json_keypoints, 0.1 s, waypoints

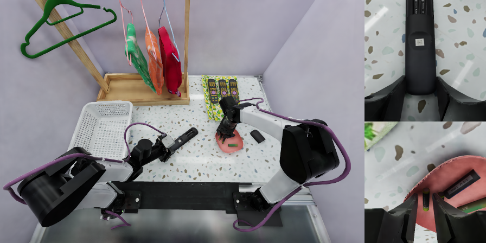R 320 -195 20, 17 -10 -98, -51 -86 0, 21. L 238 86 19, 54 -71 -45, -79 -61 1, 47. Camera 29 26 703, 47 0 -88, 1 -100 0
{"right": {"points": [299.7, -183.0, 137.6, 330.3, -177.9, 19.9, 309.4, -212.8, 20.0]}, "left": {"points": [173.3, 170.8, 73.0, 211.7, 65.4, 19.0, 264.5, 105.9, 18.6]}}

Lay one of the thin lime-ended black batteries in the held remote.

{"right": {"points": [299.6, -182.1, 137.5, 325.0, -186.8, 19.9, 314.7, -203.9, 20.1]}, "left": {"points": [173.1, 170.6, 73.2, 230.0, 79.4, 18.8, 246.2, 91.8, 18.8]}}
